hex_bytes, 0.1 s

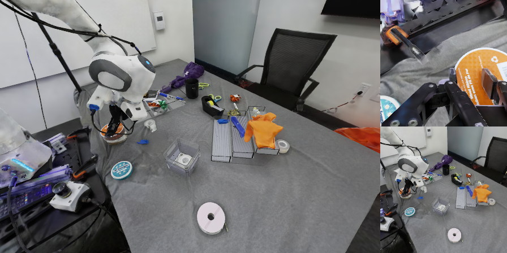R -362 439 467, -64 76 -6, -10 0 100, 39. Camera 537, -4 68 74, 100 6 0

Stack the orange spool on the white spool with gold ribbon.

8178568318077FD7FFFF2
